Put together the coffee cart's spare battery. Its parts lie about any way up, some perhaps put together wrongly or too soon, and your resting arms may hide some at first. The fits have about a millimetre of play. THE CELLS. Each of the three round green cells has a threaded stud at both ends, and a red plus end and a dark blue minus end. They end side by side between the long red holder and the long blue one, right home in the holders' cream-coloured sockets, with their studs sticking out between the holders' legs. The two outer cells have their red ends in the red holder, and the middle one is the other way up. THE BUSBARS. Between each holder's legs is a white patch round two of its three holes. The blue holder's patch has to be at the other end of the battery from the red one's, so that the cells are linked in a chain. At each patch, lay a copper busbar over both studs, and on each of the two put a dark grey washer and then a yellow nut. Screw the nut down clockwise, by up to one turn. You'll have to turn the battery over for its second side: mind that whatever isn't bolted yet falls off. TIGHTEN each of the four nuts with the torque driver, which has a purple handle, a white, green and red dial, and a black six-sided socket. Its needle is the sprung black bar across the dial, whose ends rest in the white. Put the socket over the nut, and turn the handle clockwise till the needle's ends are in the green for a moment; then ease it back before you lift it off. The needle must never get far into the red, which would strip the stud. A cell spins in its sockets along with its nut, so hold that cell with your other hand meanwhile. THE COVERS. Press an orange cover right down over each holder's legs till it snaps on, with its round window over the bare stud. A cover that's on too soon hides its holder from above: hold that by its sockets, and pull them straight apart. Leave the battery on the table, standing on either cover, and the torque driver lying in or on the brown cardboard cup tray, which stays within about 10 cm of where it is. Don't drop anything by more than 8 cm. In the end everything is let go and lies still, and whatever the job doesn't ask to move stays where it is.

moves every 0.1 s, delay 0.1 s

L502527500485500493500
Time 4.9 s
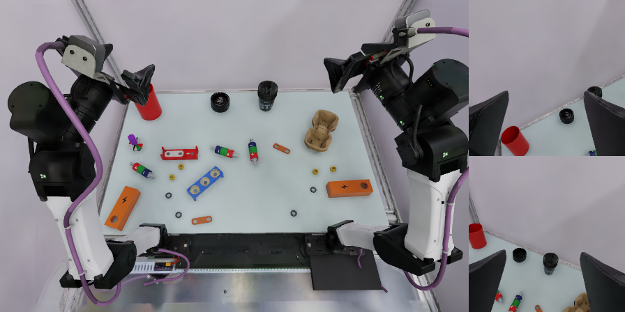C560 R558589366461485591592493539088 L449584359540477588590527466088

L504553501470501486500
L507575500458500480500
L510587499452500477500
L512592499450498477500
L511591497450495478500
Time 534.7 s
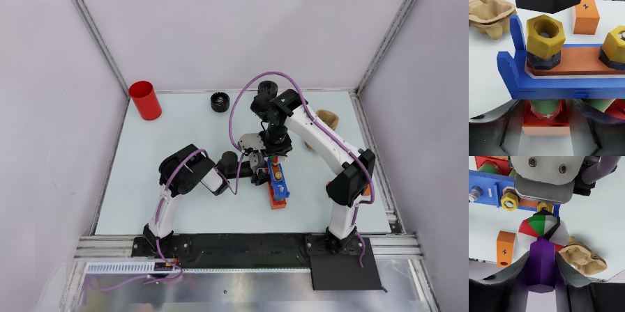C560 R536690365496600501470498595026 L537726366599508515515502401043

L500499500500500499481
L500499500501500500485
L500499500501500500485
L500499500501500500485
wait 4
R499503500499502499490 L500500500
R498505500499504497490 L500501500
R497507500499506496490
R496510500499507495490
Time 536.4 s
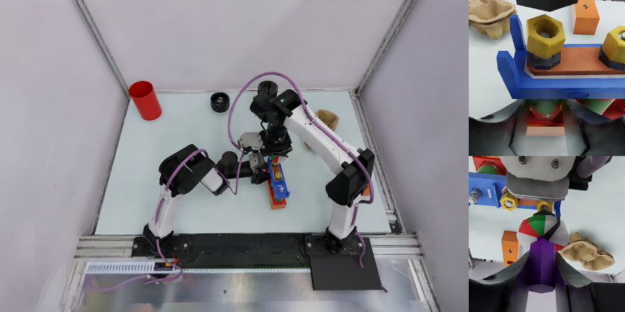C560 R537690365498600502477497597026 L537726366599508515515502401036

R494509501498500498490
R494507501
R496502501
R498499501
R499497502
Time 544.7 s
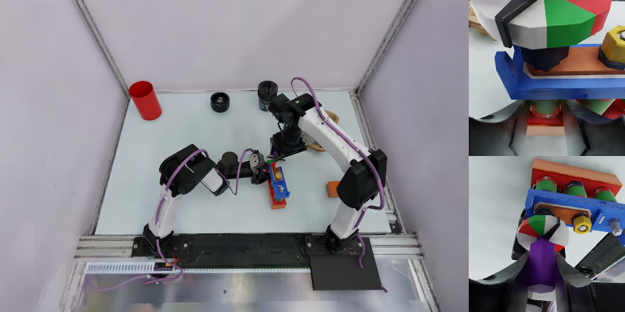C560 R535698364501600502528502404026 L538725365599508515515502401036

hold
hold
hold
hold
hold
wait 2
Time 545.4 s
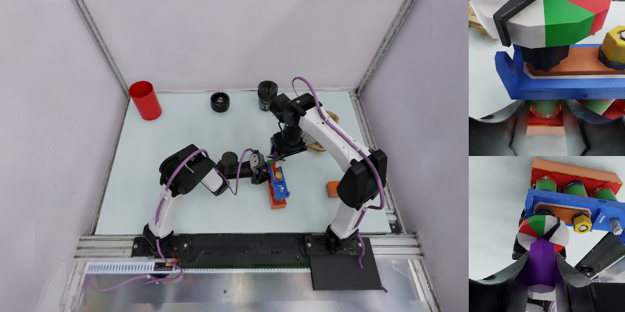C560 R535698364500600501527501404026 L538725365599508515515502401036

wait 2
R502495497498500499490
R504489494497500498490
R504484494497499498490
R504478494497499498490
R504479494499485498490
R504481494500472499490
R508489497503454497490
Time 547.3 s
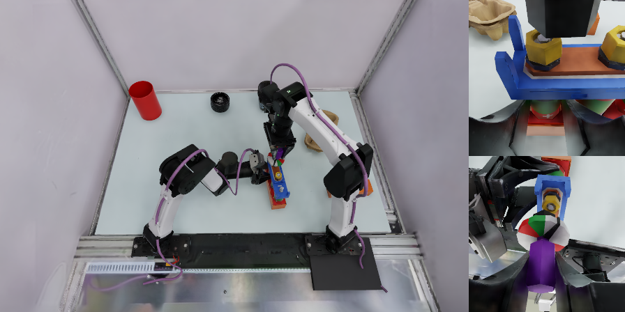C560 R535692362495600499597505526026 L538725365599508515515502401036

R508495512508423494490
R507495513508423494490
R506494514507423494490
R505494514507424494490
R505494513507425494490
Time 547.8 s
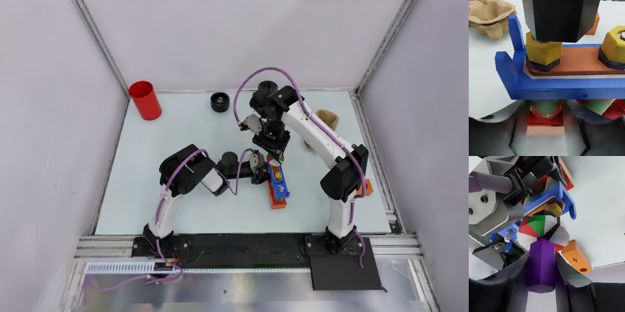C560 R534692363495600499542503591026 L538725365599508515515502401036

R505494511507432494490
R506493508506439494490
R507489506507454496490
R507485505507467497490
R508484505508479498490
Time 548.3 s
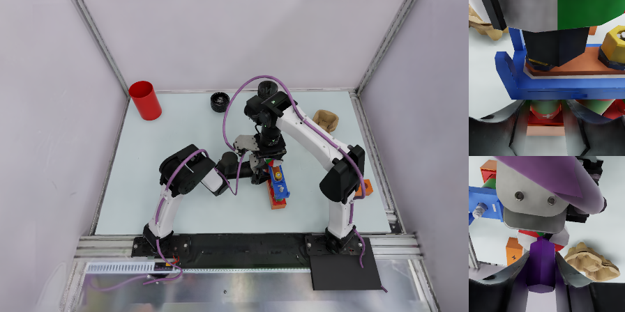C560 R533695363498600495474504597026 L538725365599508515515502401036

R507485505507487498490
R508487505507492497490
R508487505507495497490
R508487504507496497490
R508487504507496497490
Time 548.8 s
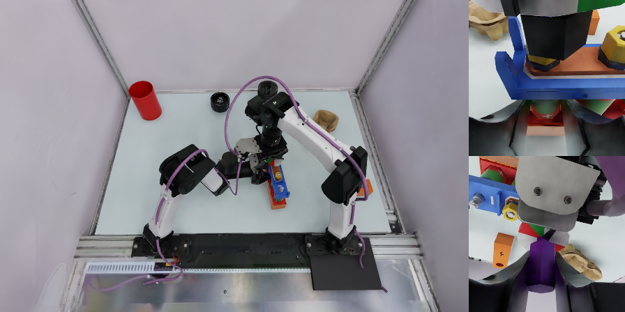C560 R533694364498600496463503593026 L538725365599508515515502401036

R507488503506497498490
R506491503504498498490
R504495502
R502499501
hold
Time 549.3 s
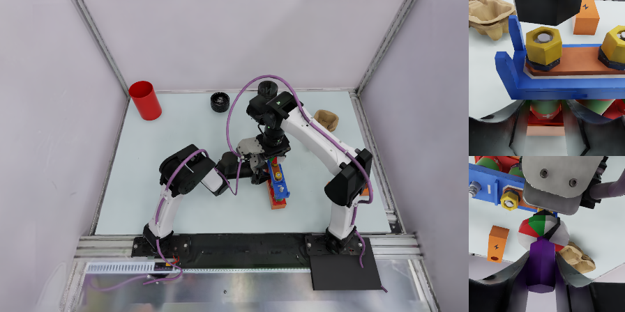C560 R535691364500600502460498592026 L538725365599508515515502401036

hold
hold
hold
R499503500499505500490
R499507500499509500490
R499508500498509500490
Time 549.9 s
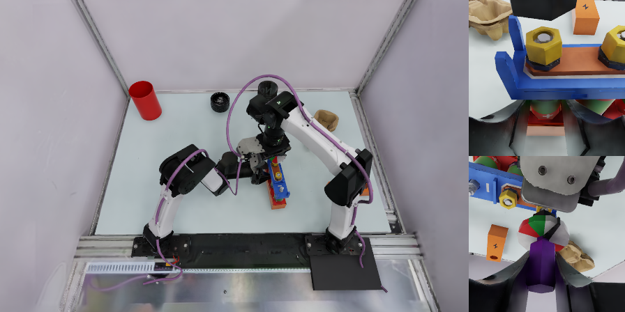C560 R535690365500600502460498592026 L538725365599508515515502401036

R498511500498512500490
R498513501498515500490
R498514502498513500490
R497513502498510500490
R496513503498507499490
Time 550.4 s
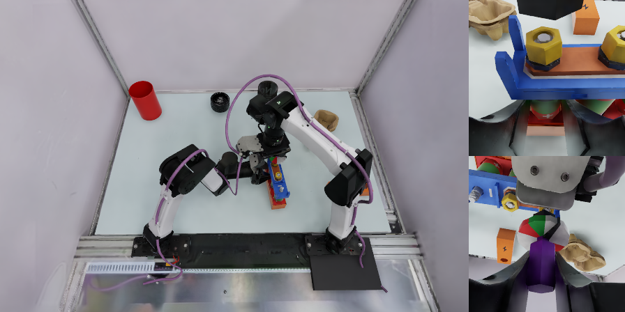C560 R535690364500600502470498595026 L538725365599508515515502401036

R496513503498505499490
R497513504498504499490
R497512504499504500490
R497510504499503500490
R497508503
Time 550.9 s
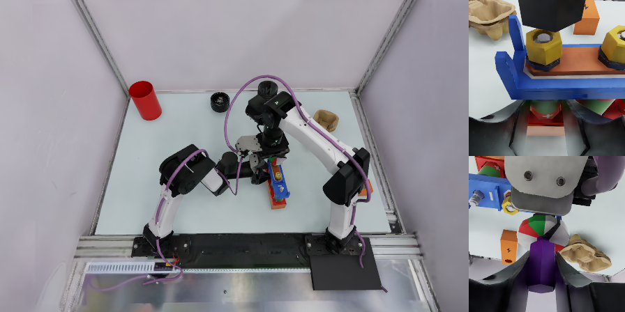C560 R535692364501600501473499596026 L538725365599508515515502401036

R498505502
R499503501
hold
hold
hold
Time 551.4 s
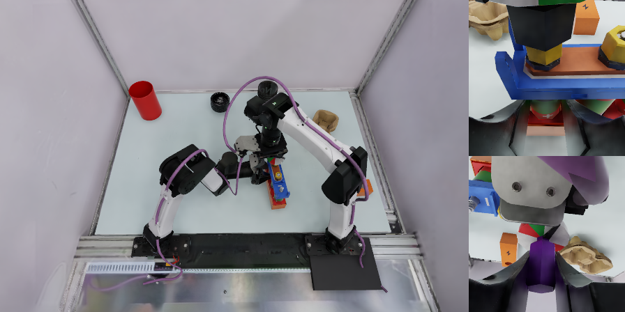C560 R534694365501600501475499597026 L538725365599508515515502401036

R502501499
R503501499
R503501500
R502498501
R501496501
R502496501
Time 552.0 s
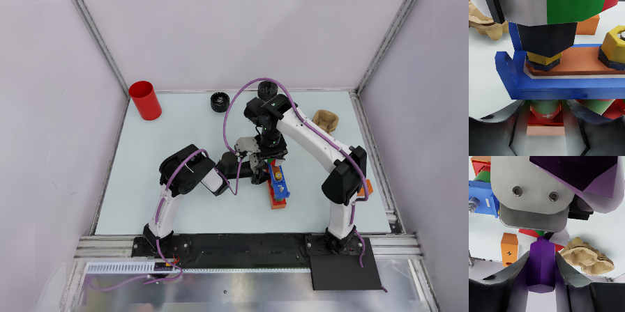C560 R534695364502600500475500597026 L538725365599508515515502401036

R502496501
R502496501
R502496500
R501496500
R501496500
R500496500
R500496500
R500496500
R500497500
R500497500
R500498500
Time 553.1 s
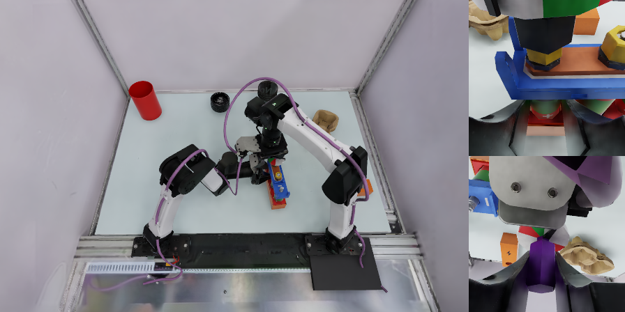C560 R535695365501600500475500597026 L538725365599508515515502401036

hold
hold
hold
hold
R501501500
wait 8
R500503500
R500504500
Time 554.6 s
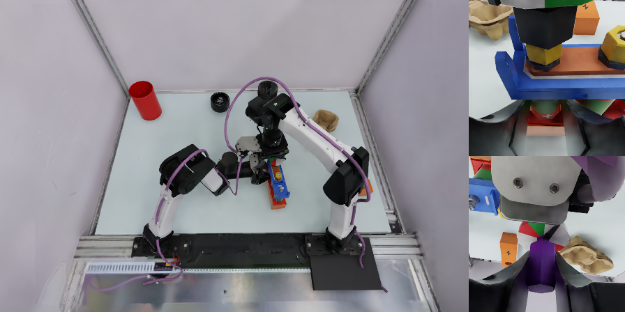C560 R535694365501600501475499597026 L538725365599508515515502401036

R499504501
R499504501
R499504501
R500505501
R500504500
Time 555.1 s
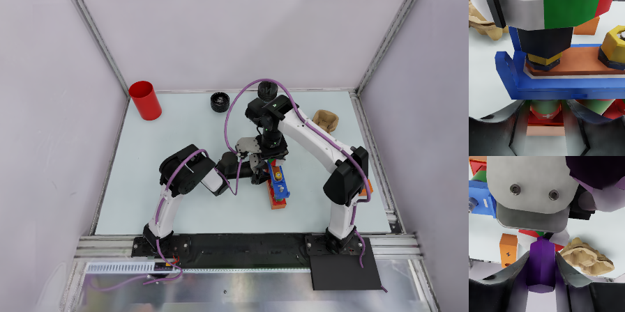C560 R535696365501600501475500597026 L538725365599508515515502401036

R500504500
R500504500
R500504500
R500503500
hold
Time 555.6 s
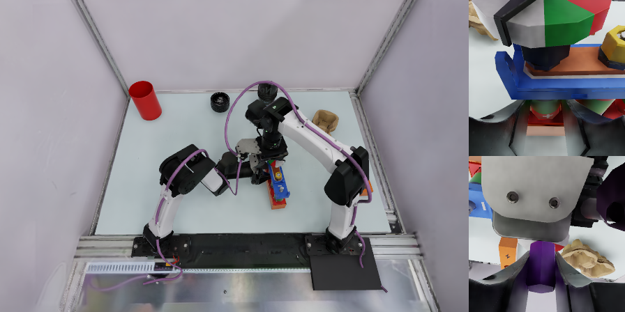C560 R535698365501600501475499597026 L538725365599508515515502401036

hold
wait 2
R500501496499517500490
R501502492499534500490
R500502492499551500490
R498502493498560500490
